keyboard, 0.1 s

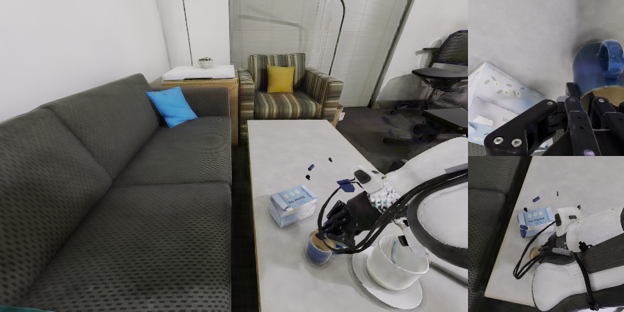R 227 452 306, -46 87 18, -36 1 -93, 10. Camera 511, -1 55 84, 100 2 0

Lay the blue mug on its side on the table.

> r9 x10
